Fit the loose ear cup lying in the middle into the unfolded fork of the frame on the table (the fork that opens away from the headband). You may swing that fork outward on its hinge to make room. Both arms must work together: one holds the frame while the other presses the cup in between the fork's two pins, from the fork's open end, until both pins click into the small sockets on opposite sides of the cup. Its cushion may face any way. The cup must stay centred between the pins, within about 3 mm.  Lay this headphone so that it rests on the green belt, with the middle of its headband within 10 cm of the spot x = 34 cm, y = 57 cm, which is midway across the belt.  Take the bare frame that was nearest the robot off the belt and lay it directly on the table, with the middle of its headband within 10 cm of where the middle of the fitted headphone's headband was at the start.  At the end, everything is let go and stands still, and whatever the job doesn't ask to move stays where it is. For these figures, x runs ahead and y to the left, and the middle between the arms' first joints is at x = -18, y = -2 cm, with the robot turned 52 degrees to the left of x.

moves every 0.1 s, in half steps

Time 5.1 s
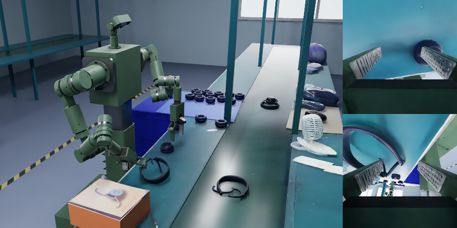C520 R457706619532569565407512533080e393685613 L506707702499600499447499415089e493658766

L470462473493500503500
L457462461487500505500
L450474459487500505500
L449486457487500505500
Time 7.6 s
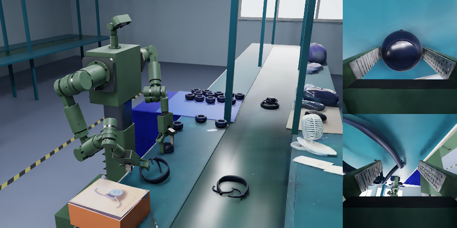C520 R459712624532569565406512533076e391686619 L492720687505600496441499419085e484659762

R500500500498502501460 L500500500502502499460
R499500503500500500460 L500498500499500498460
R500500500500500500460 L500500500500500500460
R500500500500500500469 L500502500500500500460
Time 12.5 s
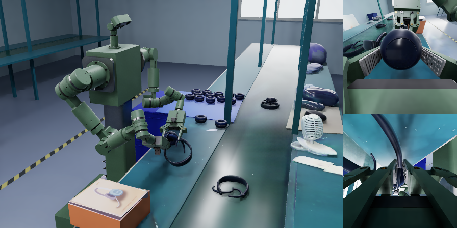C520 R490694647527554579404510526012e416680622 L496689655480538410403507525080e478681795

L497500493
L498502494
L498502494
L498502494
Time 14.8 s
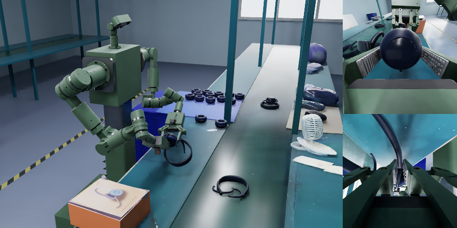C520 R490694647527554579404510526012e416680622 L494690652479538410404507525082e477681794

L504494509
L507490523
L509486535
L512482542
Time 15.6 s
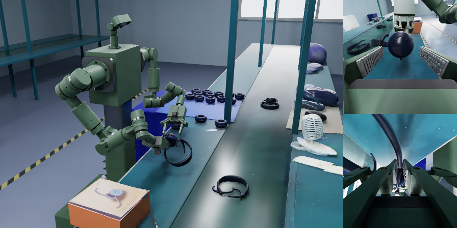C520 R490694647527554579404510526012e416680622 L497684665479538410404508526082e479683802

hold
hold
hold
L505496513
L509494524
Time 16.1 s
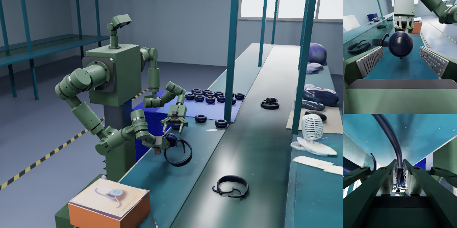C520 R490694647527554579404510526012e416680622 L497684667479538410404507525082e479683803

R510500505500502500490 L515488550
R522502507500504500490 L521482571
R546504514496508501490 L523482577
R567506519494512502490 L523482577
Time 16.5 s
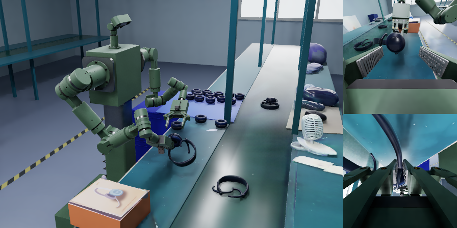C520 R495695649530555578405510530012e418679624 L501680680479538410404507525083e481684813

R587508526494516502490 L518488557
R602510531493518503490 L511492534
R605510534491518504490 L506496515
R605510534491518504490 L501500504
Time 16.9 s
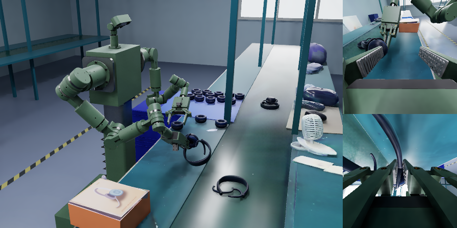C520 R520697655540561568411510544012e426675630 L504679688479538410404507525083e483683819

R607510534493518503490
R607510534493520503490
R605510534491520504490
R605510534491518504490
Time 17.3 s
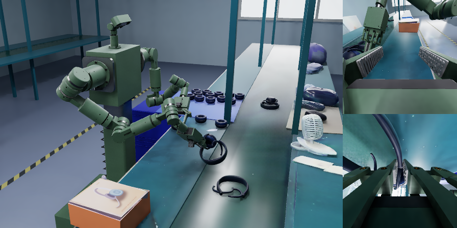C520 R543700662549566557418511557012e435668635 L504679689479538410403507525083e483683819

R607510534491518504490
R607508534491518504490
R596514532493516503490
R585520527494514500490
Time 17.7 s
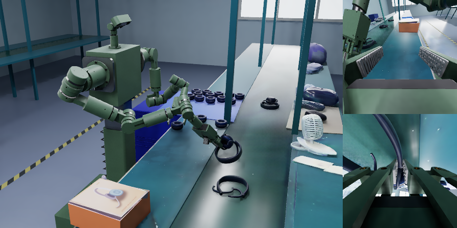C520 R565703668554570546426513567012e445658638 L504679689479538410403507525083e483683819

R566528522496508501490
R551530517498504501490
R533528509
R517526506
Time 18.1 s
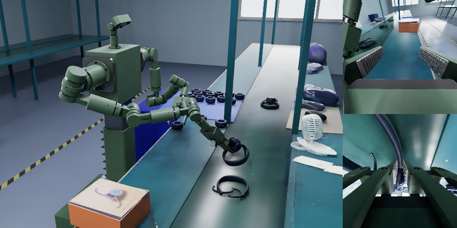C520 R575709671556571543429514569012e451650638 L504679689479538410403507525083e483683819

R508518503e509486486
R503510501e505492485
R500506496498500501536
R499502498498500501536
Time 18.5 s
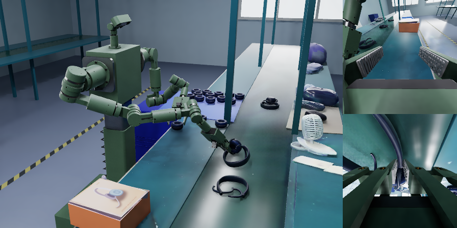C520 R576711672555571543429514569015e452648636 L504679689479538410403507525083e483683819

R500500500500500500532
R500500500500500500512
hold
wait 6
R497496497
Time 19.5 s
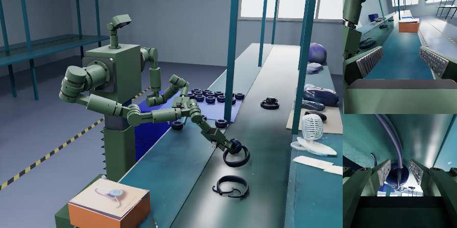C520 R576710672555571543429514568047e452649636 L504679689479538410403507525083e483683819

R493492494
R483480485
R475470480
R469466458501504502500
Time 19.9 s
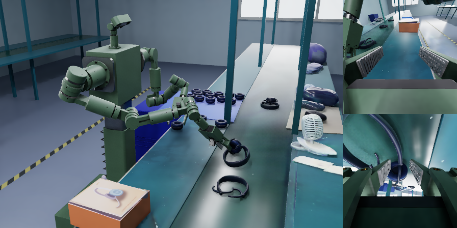C520 R571705668555571543429514569047e449653634 L504679689479538410403507525083e483683819

R466462440501506504500
R468468418502510506500e483522457
R468474401501514508500e485518450
R469482386501516508500
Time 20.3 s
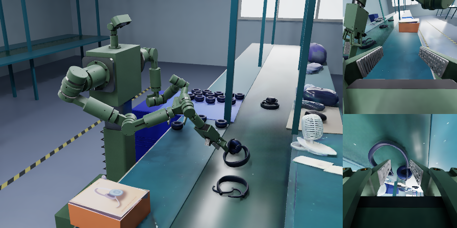C520 R564699649555574539434509575047e446657626 L504679689479538410403507525083e483683819

R472486382501518508500
R473494380502518510500
R473498380502518510500
R472502378502518510500
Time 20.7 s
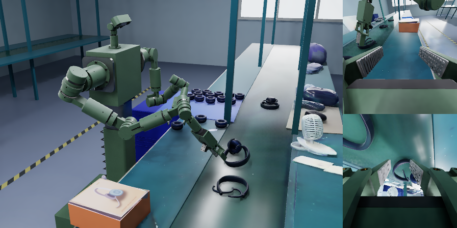C520 R558698624554578533444503583047e444657616 L504679689479538410403507525083e483683819

R473506380502518510500
R477508395501516508500
R479508412501514508500
R485506439502510506500
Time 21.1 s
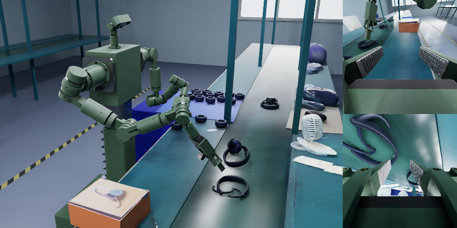C520 R553700604552581528454499589047e443656608 L504679689479538410403507525083e483683819

R491502461501506502500
R495500482
R499500496
hold
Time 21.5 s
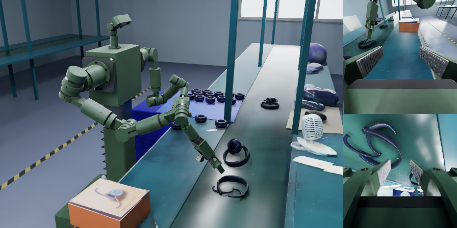C520 R552700600552581527455499589047e443655606 L504679689479538410403507525083e483683819

hold
R506508504499504503500
R510516509500506504500
R519530516499510509495
R528544521498514511495
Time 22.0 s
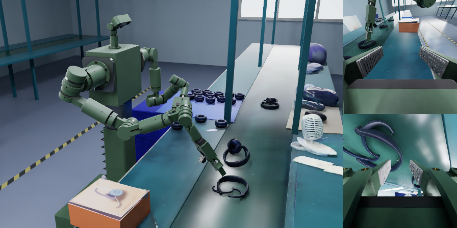C520 R555705602550584523462497592043e445654608 L504679689479538410403507525083e483683819

R528546523497510508495
R527546520498506505500
R520538514
R516530509
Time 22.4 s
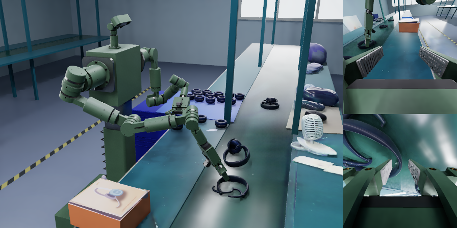C520 R560714606548585520466497594041e448651612 L504679689479538410403507525083e483683819

R510520505
R506512504
R503504503
hold
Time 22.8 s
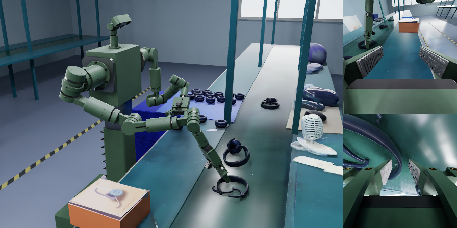C520 R562716606548585520466497594041e449650612 L504679689479538410403507525083e483683819

hold
hold
R500500500500500500460
R500500500500500500460
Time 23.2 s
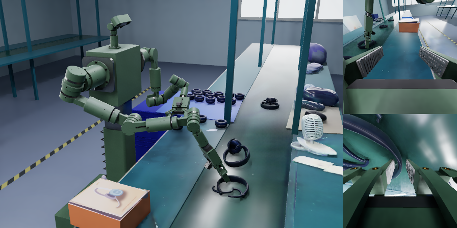C520 R562716606548585520466497594021e449650612 L504679689479538410403507525083e483683819

R500500500500500500472
R500500500500500500488
R500500500500500500488
R500500500500500500488
R500494500
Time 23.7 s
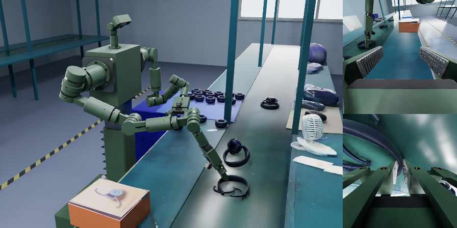C520 R562716606548586520466497594013e449650612 L504679689479538410403507525083e483683819

R500488500
R487472501
R473458502
R446456504
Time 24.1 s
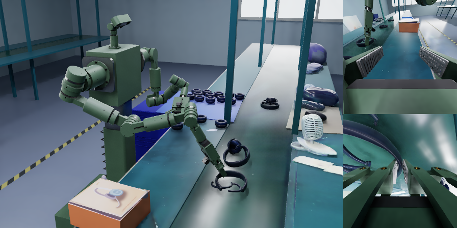C520 R557709607548586520465497594013e446654612 L504679689479538410403507525083e483683819

R426458507
R403474510
R384486511
R374494512
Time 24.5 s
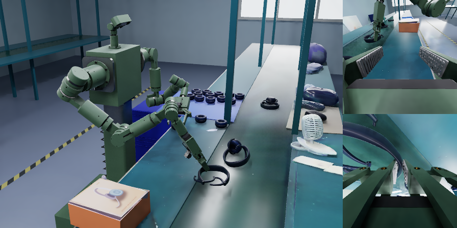C520 R538704609548586520465497594013e436665615 L504679689479538410403507525083e483683819

R370500514
R368502514
R368502513
R371502511
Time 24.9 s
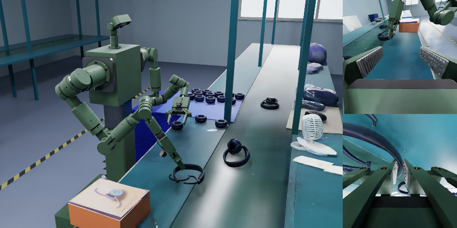C520 R510703612548585520465497594013e419678620 L504679689479538410403507525083e483683819

R372504513
R383512513
R393520511
R416532509e423518540
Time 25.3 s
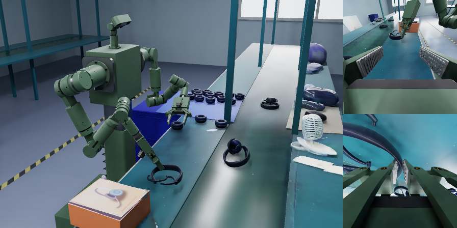C520 R482706615548585520465498594013e399685627 L504679689479538410403507525083e483683819

R438540505e430512542
R464538506
R478534504
R490522502
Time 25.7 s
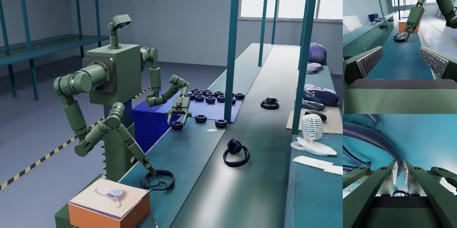C520 R475714615548585520465497594013e388686632 L504679689479538410403507525083e483683819

R496512500
R500506500
hold
hold
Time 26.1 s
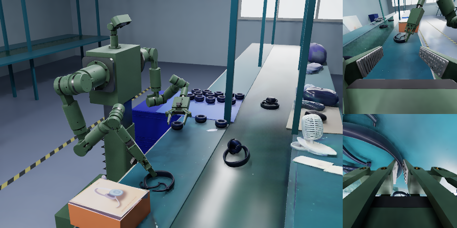C520 R475715615548585520466497594013e387686633 L504679689479538410403507525083e483683819

hold
R499500498500500500524
R499500498500500500524
R500500500500500500522
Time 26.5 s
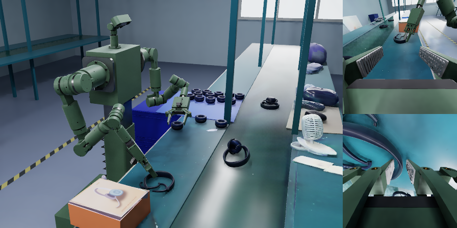C520 R475715615548585520466497594030e387686633 L504679689479538410403507525083e483683819

R500500500500500500506
hold
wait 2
R496492500
R490486497
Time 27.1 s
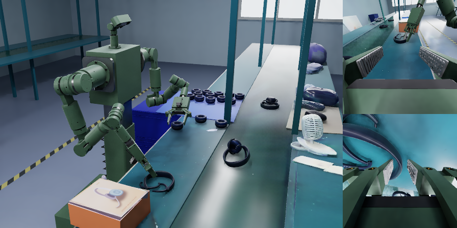C520 R474714615548586520465497594035e388686632 L504679689479538410403507525083e483683819

R482468492
R474452489
R473444485
R473442485
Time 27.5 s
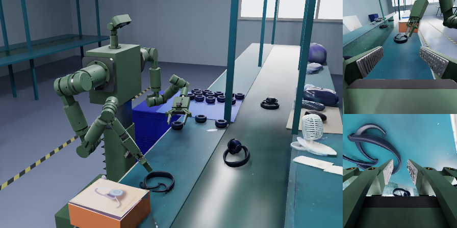C520 R468704613547586520465497594035e392686628 L504679689479538410403507525083e483683819

R480456488
R488472492
R494486496
R501496497e510498505
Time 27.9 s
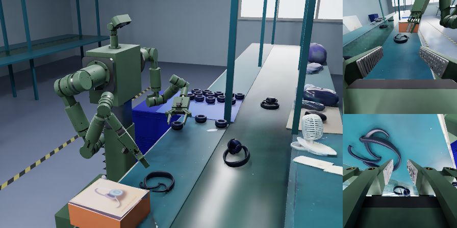C520 R466699612548586520465497594035e397685625 L504679689479538410403507525083e483683819

Re507500508
hold
hold
hold
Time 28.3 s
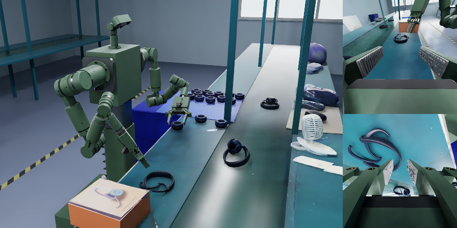C520 R466699612548585520465497594035e398685626 L504679689479538410403507525083e483683819

hold
hold
hold
hold
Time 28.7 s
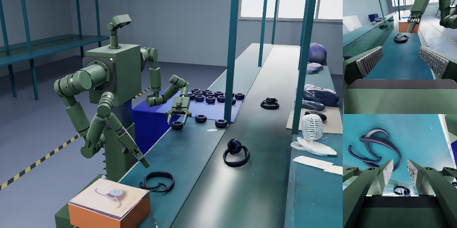C520 R466699612548585520466497594035e398685626 L504679689479538410403507525083e483683819

hold
hold
hold
hold
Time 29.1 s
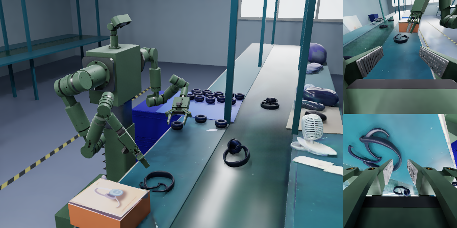C520 R466699612548585520466497594035e398685626 L504679689479538410403507525083e483683819

hold
hold
hold
hold
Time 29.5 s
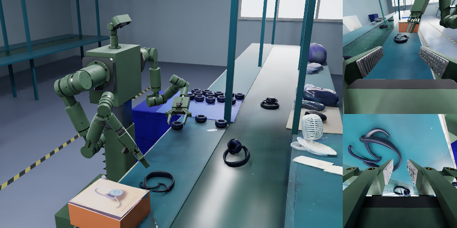C520 R466699612548585520466497594035e398685626 L504679689479538410403507525083e483683819

done
